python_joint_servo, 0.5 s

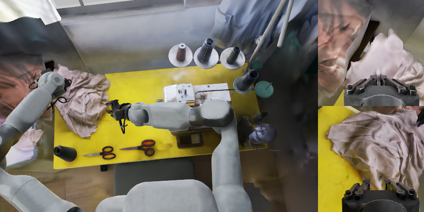R joints 10 80 -84 75 38 -19 -4, 517 229 56, 34 61 -72, 85 14 51, 31. L joints 153 38 -94 -72 -144 21 -48, 615 437 123, 35 22 -91, 53 -85 0, 9. Camera 111 -22 1324, 30 -2 -95, -5 -100 0
right.servo_j([0.176, 1.400, -1.470, 1.308, 0.659, -0.337, -0.069])
right.gripper.move(0.031)
left.servo_j([2.662, 0.668, -1.649, -1.253, -2.518, 0.370, -0.841])
left.gripper.move(0.009)

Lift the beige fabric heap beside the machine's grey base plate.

right.servo_j([0.097, 1.421, -1.435, 1.230, 0.584, -0.307, -0.089])
right.gripper.move(0.000)
left.servo_j([2.661, 0.669, -1.649, -1.250, -2.519, 0.370, -0.844])
left.gripper.move(0.000)
